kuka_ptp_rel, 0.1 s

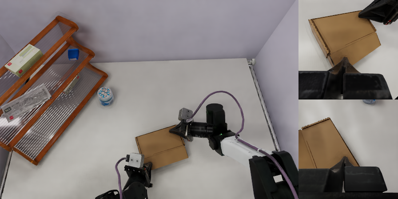R joints 11 104 46 18 -58 -36, 354 -101 69, 24 91 -33, 97 -25 2, 0. L joints -66 94 26 43 -38 -38, 227 -5 62, 84 -42 -33, -29 -88 36, 0. Camera 58 13 918, 46 -3 -89, -4 -100 1

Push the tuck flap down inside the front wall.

L: PTP_REL {A1 -0.49, A2 0.19, A3 0.00, A4 0.23, A5 -0.88, A6 -0.13}
